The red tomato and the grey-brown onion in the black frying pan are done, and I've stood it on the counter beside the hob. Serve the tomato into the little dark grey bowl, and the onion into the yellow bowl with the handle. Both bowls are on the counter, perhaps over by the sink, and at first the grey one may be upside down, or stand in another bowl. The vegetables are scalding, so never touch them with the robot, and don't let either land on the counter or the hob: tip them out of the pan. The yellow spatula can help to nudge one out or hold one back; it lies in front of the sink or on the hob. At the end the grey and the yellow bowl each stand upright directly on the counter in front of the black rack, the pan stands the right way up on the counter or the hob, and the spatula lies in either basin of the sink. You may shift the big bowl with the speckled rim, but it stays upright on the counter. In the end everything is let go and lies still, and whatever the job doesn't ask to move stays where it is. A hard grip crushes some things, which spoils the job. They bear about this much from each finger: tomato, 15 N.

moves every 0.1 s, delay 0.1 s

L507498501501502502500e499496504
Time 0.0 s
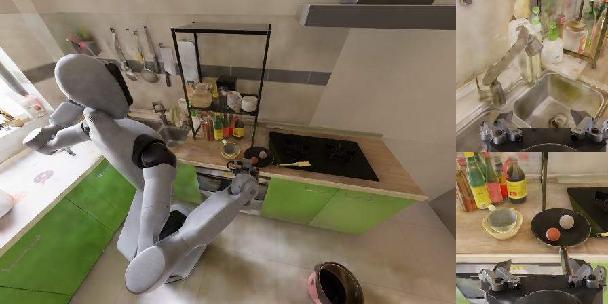C544 R526665391513560579599499484090e449633272 L313660522572558539547500412090e263634405

L527493501503509508500e496486516
L557489499505520516500e493473534
L585489492508529522500e494464551
L605497478510536525500e500460563
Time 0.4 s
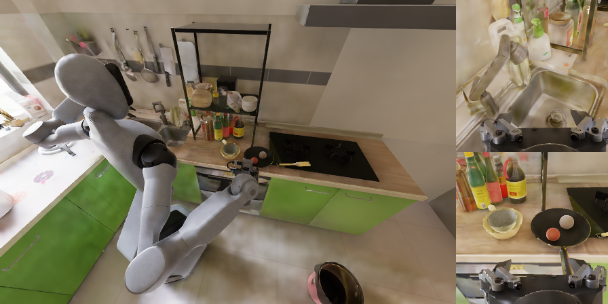C544 R526665391513560579599499484090e449633272 L328658522569567529530510405090e262627414

L616508459510542525500e508462571
L617518439510545522500e518467576
L607524423510545517500e526477573
L589527414509543512500e530487566
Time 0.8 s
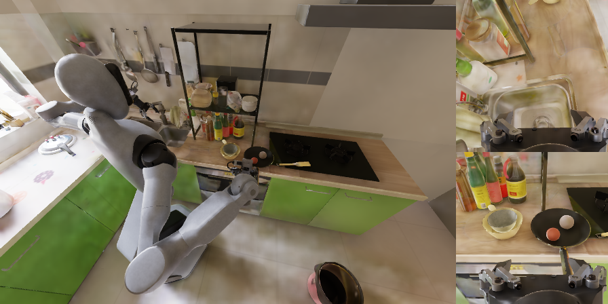C544 R526665391513560579599499484090e449633272 L373661505553584505469525408090e266614442

L569523415507538508500e531495556
L547518428505530504500e527500542
L526510454503518501500e517502524
L510504481501507500500e507502509
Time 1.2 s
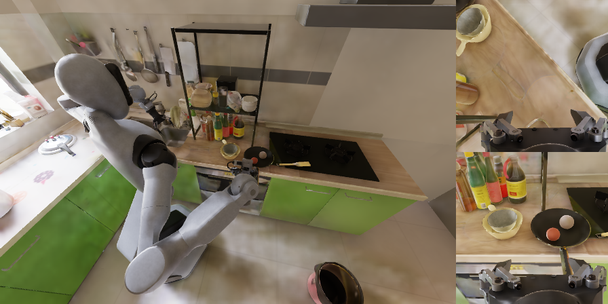C544 R526665391513560579599499484090e449633272 L397670475543590490428527436090e276611462

L503501496
hold
hold
hold
L515503499500500500460
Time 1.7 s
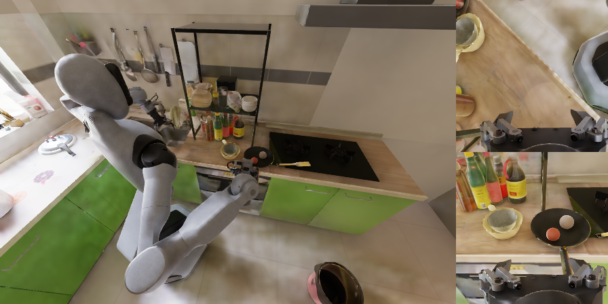C544 R526665391513560579599499484090e449633272 L399670472543590489426528439090e279611465

L529506497499500499460
L536508495499500498460
L523507497499500499461
L523507496499500500473
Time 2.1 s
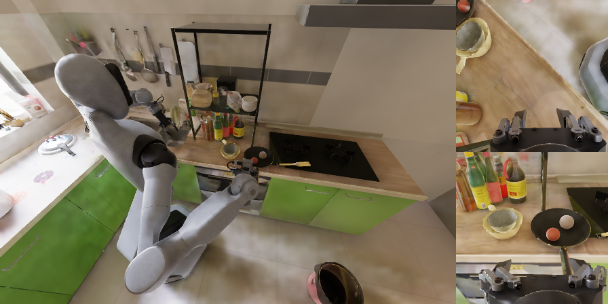C544 R526665391513560579599499484090e449633272 L409672471544589489427529439043e286612473

L530508497499499499485e526494522
L535509494e530493524
L521506498
L523505498499500499500
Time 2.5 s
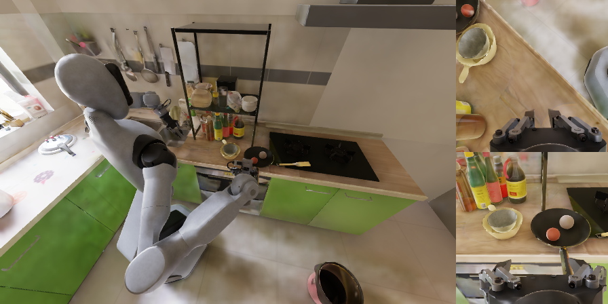C544 R526665391513560579599499484090e449633272 L421675469545588488427529438022e296612481

L530506498
L535509495498500499500
L523507497e522493512
L523507498499500499500e522491511
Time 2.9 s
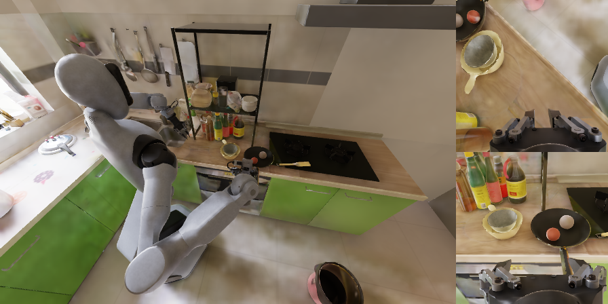C544 R526665391513560579599499484090e449633272 L432678468547587486428529438022e307612488

L530507499500500499500
L535508496499500499500
L523506497
L523506497499499499500e523493507
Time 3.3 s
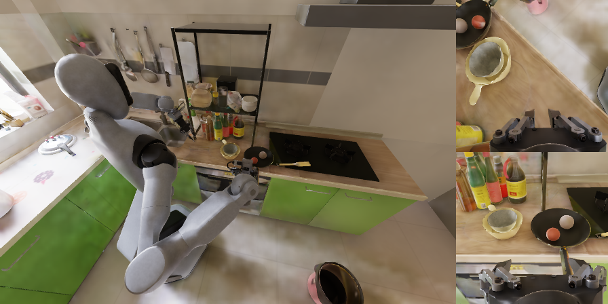C544 R526665391513560579599499484090e449633272 L444680466548586486428530438022e319611493

L530507498e529491508
L534509498499500499500
L523506499
L524507498e524494504
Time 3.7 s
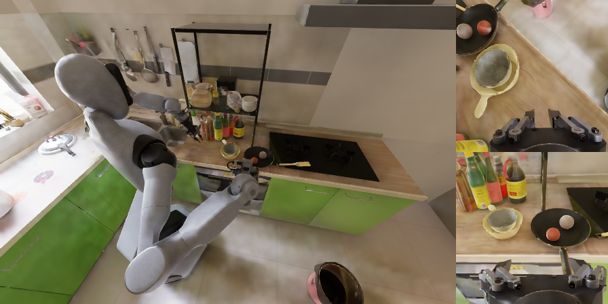C544 R526665391513560579599499484090e449633272 L455683465550585485429531437022e330610496

L531507497499500498500e531492505
L535508498
L522506501
L524506498499499499500
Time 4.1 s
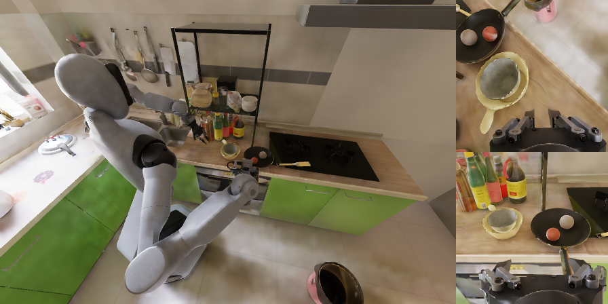C544 R526665391513560579599499484090e449633272 L467685463552584484429531437022e341609497

L531507498e530494500
L534508496499500499500e535491499
L524505501
L519505502500499499500
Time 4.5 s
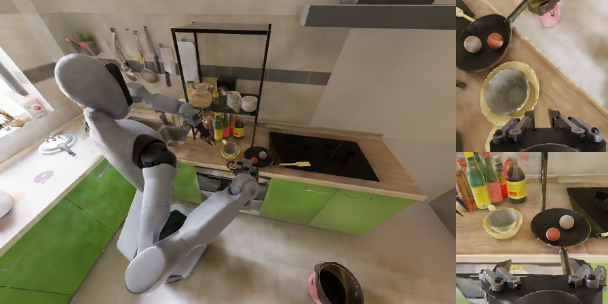C544 R526665391513560579599499484090e449633272 L478688461553583483430532436022e352608497

L519505500
L517505498e519490497
L515503499e517485497
L511502503500500500500
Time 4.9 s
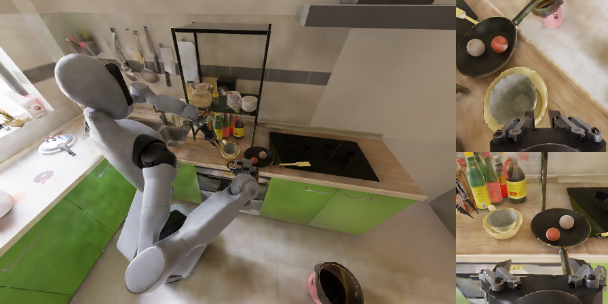C544 R526665391513560579599499484090e449633272 L485690460554582482430532436022e359608497

L509502503
L507502502
L506502499e509488497
L505502499499499499500e509485497
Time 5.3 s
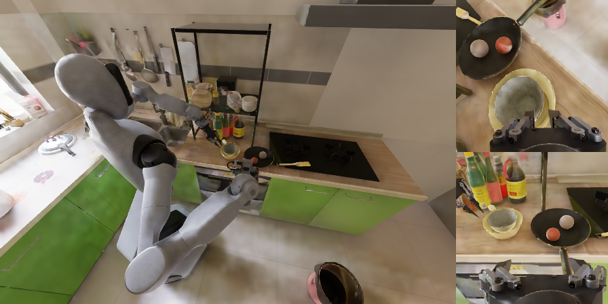C544 R526665391513560579599499484090e449633272 L489691460554582482430532436022e363605496

L506501503
L505502502
L504500500
L502500501e504492498
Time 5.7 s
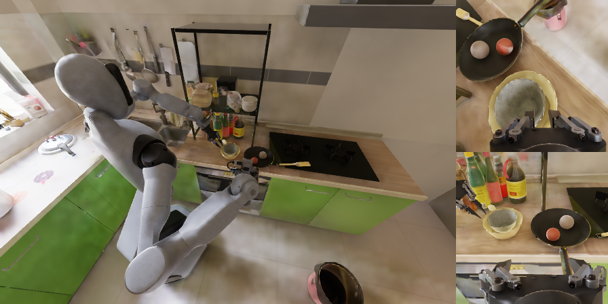C544 R526665391513560579599499484090e449633272 L491691460555582482431532435022e366602495

Le503492498
L500499502
L501499502
hold
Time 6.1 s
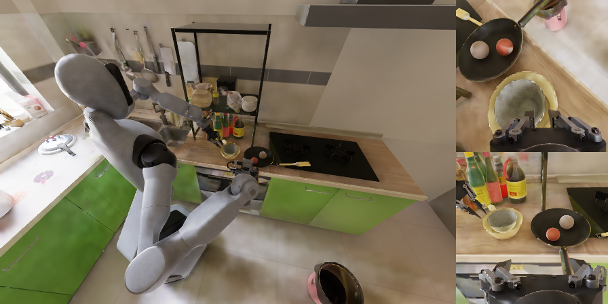C544 R526665391513560579599499484090e449633272 L491691460555582482431532435022e367601495

hold
hold
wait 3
L504511496
L507519493
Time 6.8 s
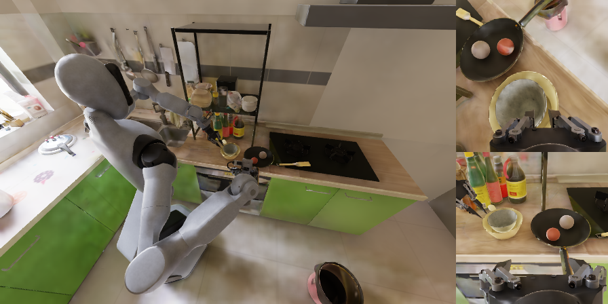C544 R526665391513560579599499484090e449633272 L491691460555582483432533435022e367601495

L507523492
L504514497
L504510498e509498497
L506510498e510498497
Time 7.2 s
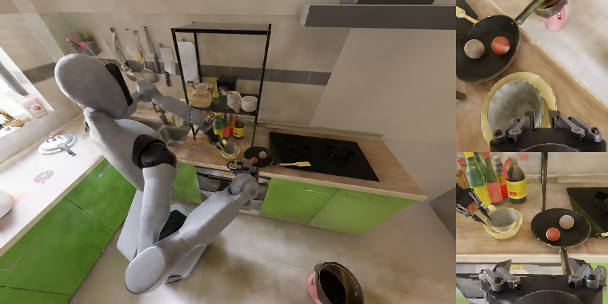C544 R526665391513560579599499484090e449633272 L494698458555582482431532435022e371604494

L505510499
L504508500
L503508499
L503507498
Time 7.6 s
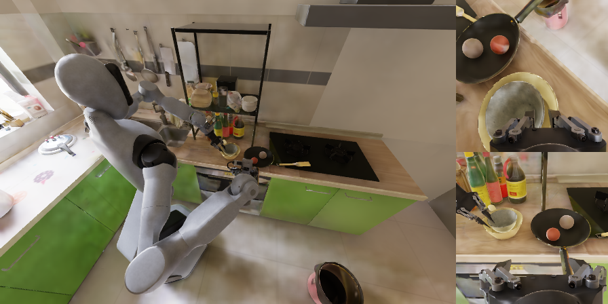C544 R526665391513560579599499484090e449633272 L496701457555582482431532435022e374604493

L503506499
L503506499
L503507499
L502505499
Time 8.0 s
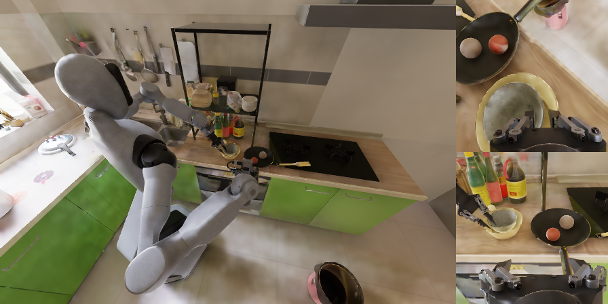C544 R526665391513560579599499484090e449633272 L497703457555582482431532435022e376605493

L500503500
hold
hold
hold
L500501500500500500479
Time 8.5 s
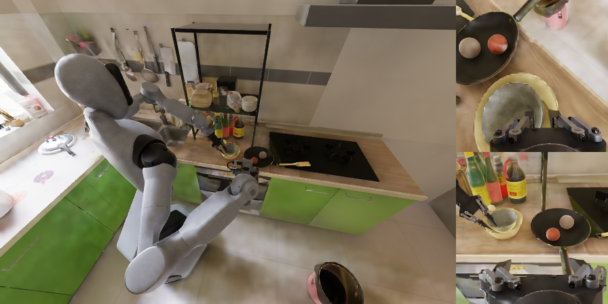C544 R526665391513560579599499484090e449633272 L498703457555582482431532435022e376606492

L500501500500500500479
L500501500500500500488
hold
hold
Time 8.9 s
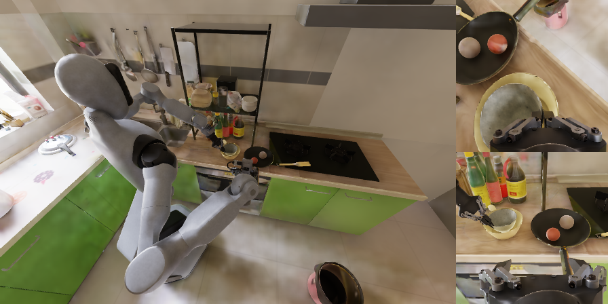C544 R526665391513560579599499484090e449633272 L498704457555582482431532435004e376606493

hold
L496482501
L492464503
L493450503
L494448502
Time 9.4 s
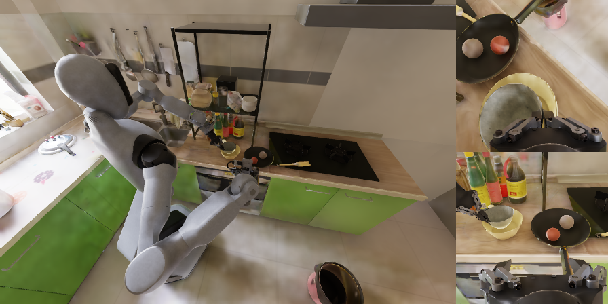C544 R526665391513560579599499484090e449633272 L495696458554582482431531434004e373602493

L496469500
L499487500
L499498498e501494499
L500498498e501494499
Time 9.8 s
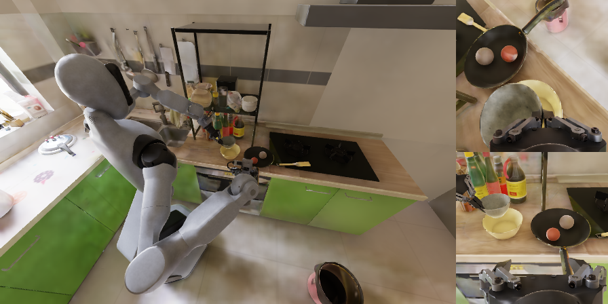C544 R526665391513560579599499484090e449633272 L493687458555582482431532435004e370596493

L501497500
L501496499
L501497499
L501498499
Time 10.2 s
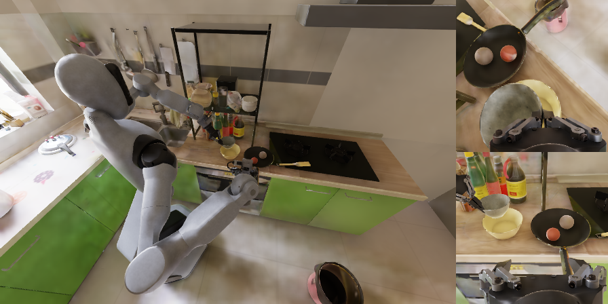C544 R526665391513560579599499484090e449633272 L493686458555582482431532435004e370595493

hold
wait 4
L485500505
L471500509
L467501512
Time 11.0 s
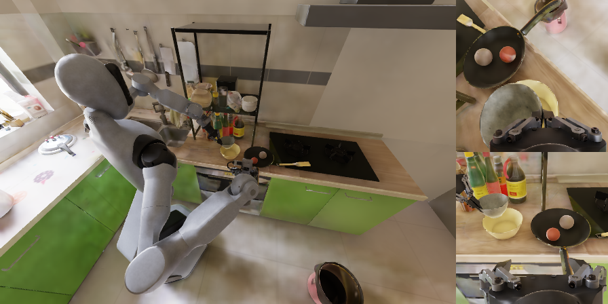C544 R526665391513560579599499484090e449633272 L490686459555582482431532435004e367594494

L467501509e471488502
L465500509e469487501
L466500510
L467502510
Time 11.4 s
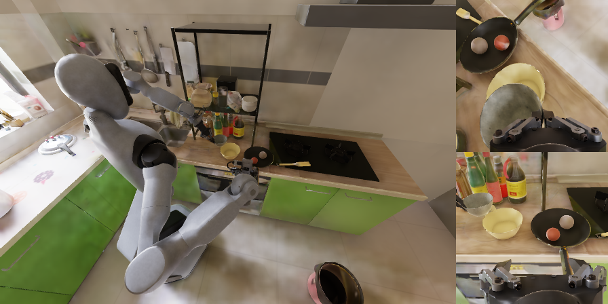C544 R526665391513560579599499484090e449633272 L477686463555582482432532435004e354590495

L465503509
L466503509
L473514506
L479524505
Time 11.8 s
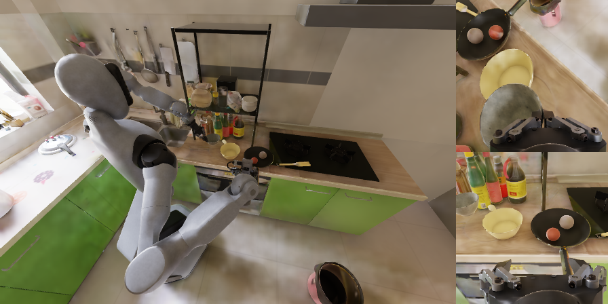C544 R526665391513560579599499484090e449633272 L465687467555581483432533435004e342590495

L482528504
L489525502
L496520500
L498518500
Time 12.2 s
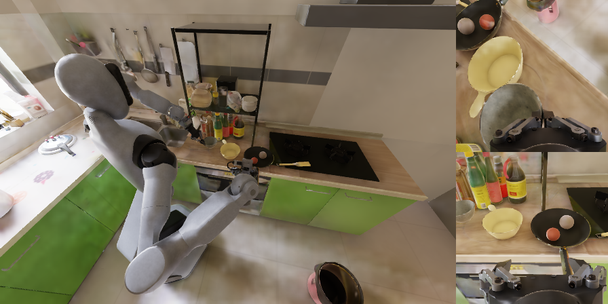C544 R526665391513560579599499484090e449633272 L459696468555582482431532435004e339593495

L499515500
L499512500
L499509500
L499508501
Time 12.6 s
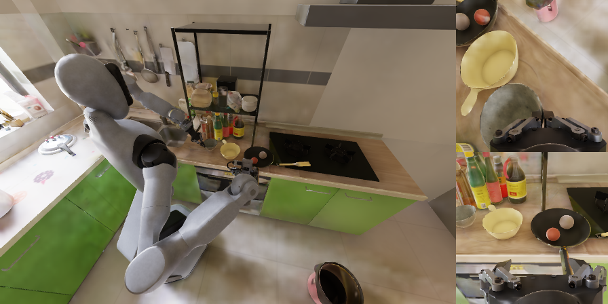C544 R526665391513560579599499484090e449633272 L459701468555582482431532435004e340596496

L500508501
L500508500
L499508500
L499507500
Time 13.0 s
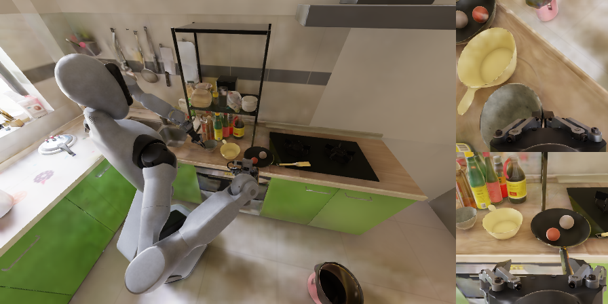C544 R526665391513560579599499484090e449633272 L459703468555582482431532435004e341597496

L499504501
L500502501
hold
hold
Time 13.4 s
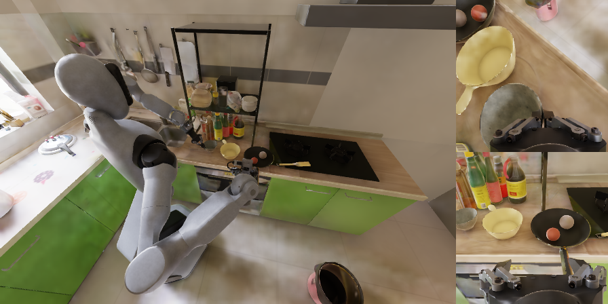C544 R526665391513560579599499484090e449633272 L459704468555582482431532435004e341598496

hold
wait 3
L500500499500500500529
L500500499500500500529
L500500500500500500523
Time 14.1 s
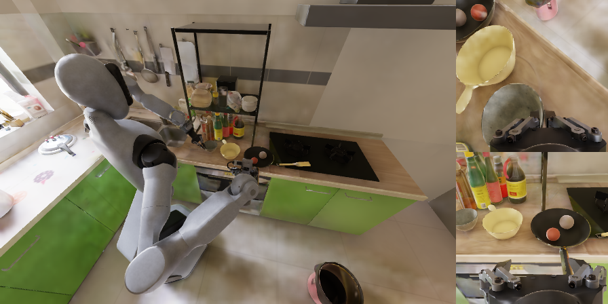C544 R526665391513560579599499484090e449633272 L459705469555582482431532435017e341598496

L500500500500500500507
hold
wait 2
L489480503
L478460506
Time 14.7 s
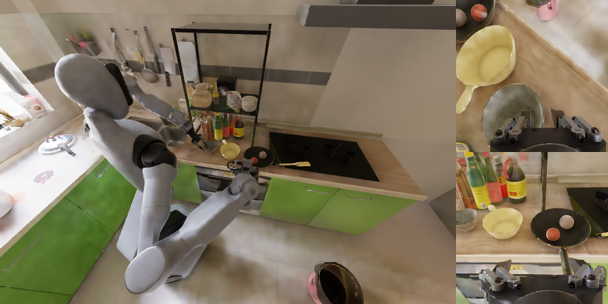C544 R526665391513560579599499484090e449633272 L458704468555582482431532435032e339597496

L478445509
L482443506
L491464503
L498487502
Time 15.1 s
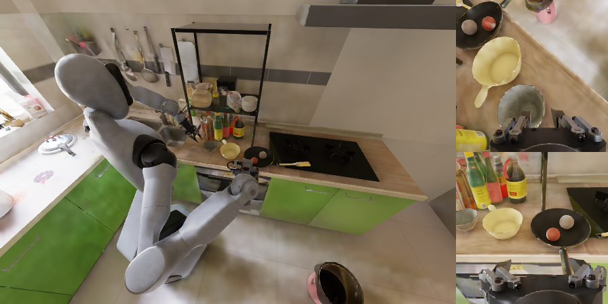C544 R526665391513560579599499484090e449633272 L451685471555582482431532435032e327589492

L498501499
L498501499
hold
hold
hold
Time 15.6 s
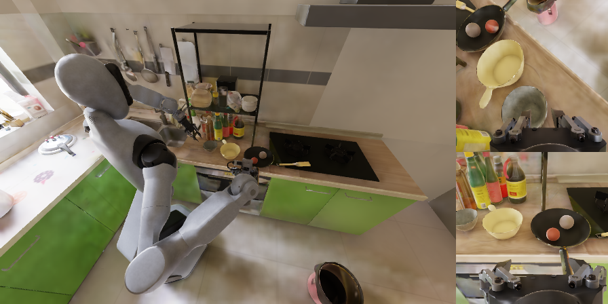C544 R526665391513560579599499484090e450633272 L450683471555581482431533435032e326588492

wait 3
R503501500499500499500e503499500
R512504498497499497500e510496501
R526507496495498493500e521491502
R539510495492496490500e531486504
R549513495489495488500e541483507
R558515497487493486500e548480512
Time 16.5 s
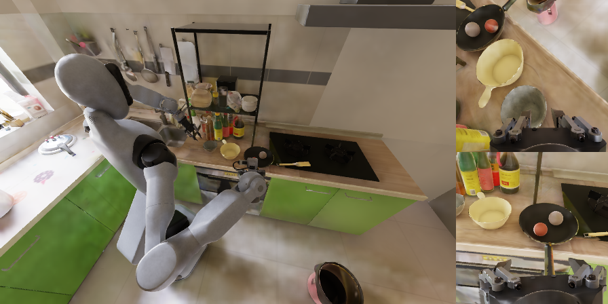C544 R537668390517565574598486489090e459629273 L450683471555582482431532435032e325588492

R565516499485491484500e553478518
R570516503483489482500e558476525
R573516508482487481500e560476532
R573517514480485481500e561477541
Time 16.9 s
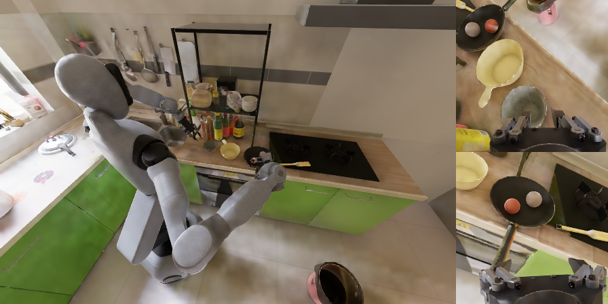C544 R564675391525575562592461510090e481620282 L450683471555582482431532435032e325588492

R572518520478483481500e561480550
R568518527478481482500e558483558
R563520532477480483500e552486565
R557521535476479484500e546491570
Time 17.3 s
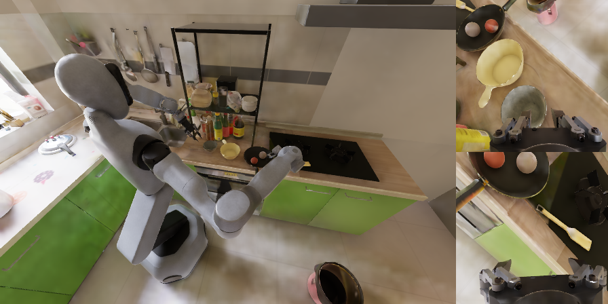C544 R592682401533583545570447547090e504613303 L450683471555582482431532435032e325588492

R548522541476479485500e539496574
R541522541476480486500e531499576
R532521542476480488500e523503576
R524522541476482490500e516507574
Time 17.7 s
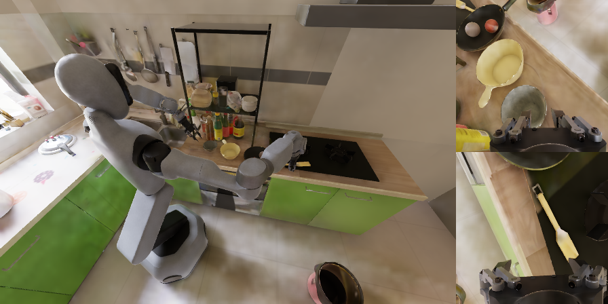C544 R610690418541587527538457582090e519611332 L450683471555582482431532435032e325588492

R517520539478483491500e509509570
R511518536480485492500e503510563
R507516529482487493500e498511555
R503515525484489495500e496511548
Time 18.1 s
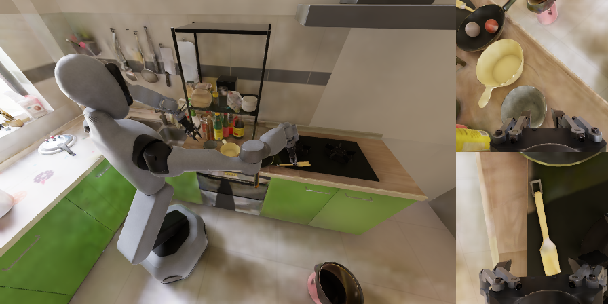C544 R616698434548587510511482598090e523614359 L450683471555582482431532435032e325588492

R501512520487492496500e494510539
R500508513491495497500e495508528
R500505506495497499500e497505515
R501502501e499502506
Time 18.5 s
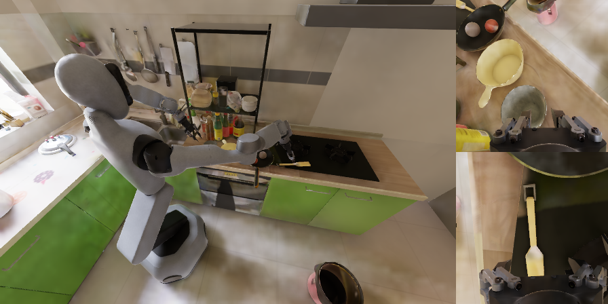C544 R616702442551586502499498600090e521617373 L450683471555582482431532435032e325588492

hold
hold
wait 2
R500506500
R501511499
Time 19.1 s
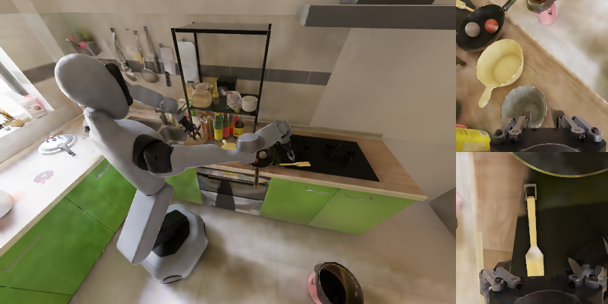C544 R616702442551586501499499600090e521618374 L450683471555582482431532435032e325588492

R501513499
R502511499499499500500
R501510500
R501509499
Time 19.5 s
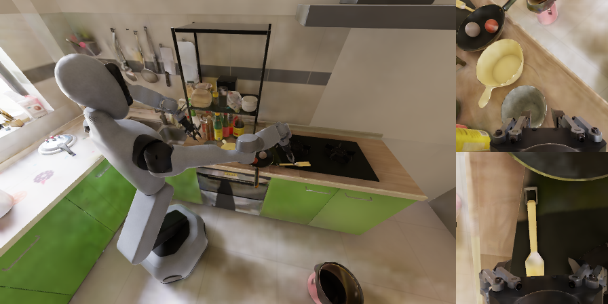C544 R616707442551586501498500600090e520620376 L450683471555582482431532435032e325588492

R501508499e500496503
R502507499e500495503
R503504499
R502503500
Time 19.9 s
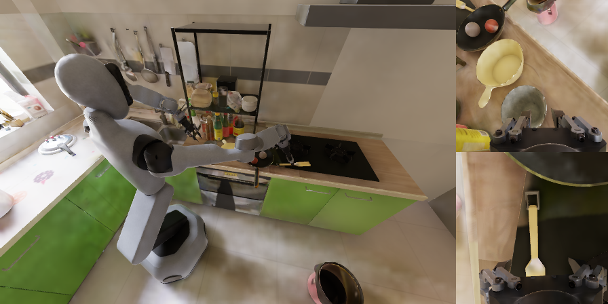C544 R616710442551586501497500600090e520620378 L450683471555582482431532435032e325588492

R501505500501499500500
R500504500
R500504498
R501504499e499496504
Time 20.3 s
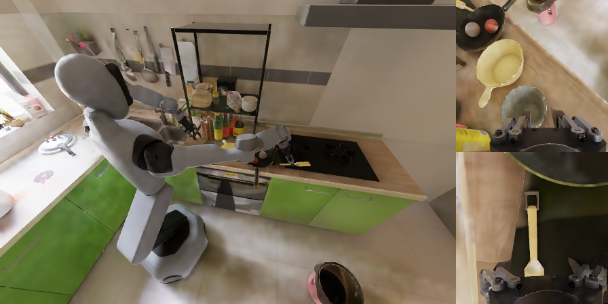C544 R617711442551586502497499600090e520620378 L450683471555582482431532435032e325588492

R501506499e499496505
R502503499
R501502500
R500503501
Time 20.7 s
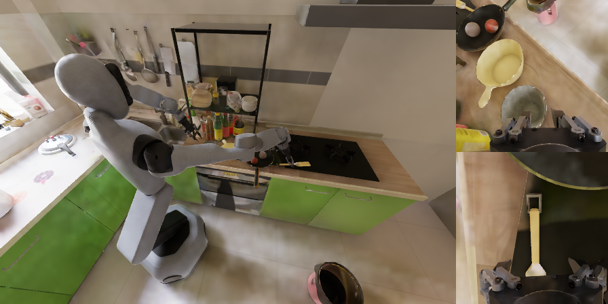C544 R617714442551586502496500600090e520620379 L450683471555582482431532435032e325588492

R500505501
R500506500
R500505500
R500503500
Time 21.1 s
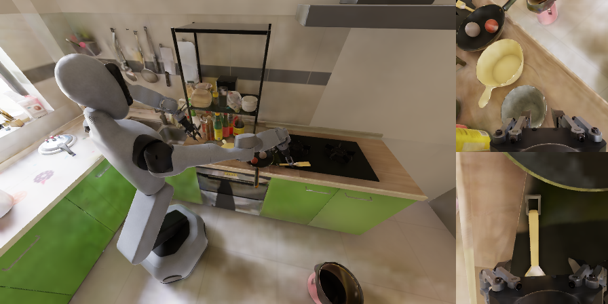C544 R617715442551586502496500600090e519620380 L450683471555582482431532435032e325588492

Re500495503
Re500495503
R502497500
R500498501
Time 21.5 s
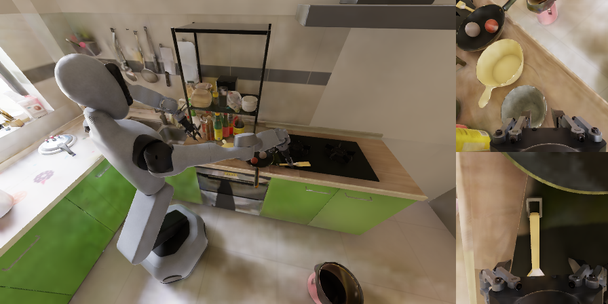C544 R617716442551586502496500600090e519620380 L450683471555582482431532435032e325588492

hold
hold
hold
hold
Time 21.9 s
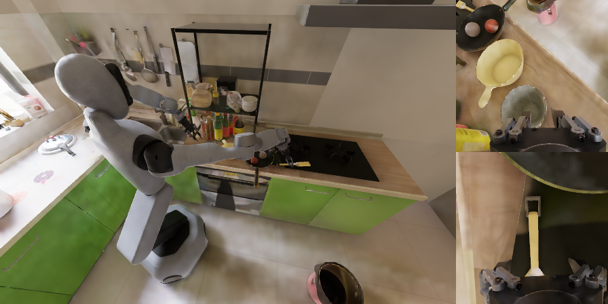C544 R617716442551586502496500600090e519619380 L450683471555582482431532435032e325588492

hold
hold
R500500500500500500460
R500500500500500500460
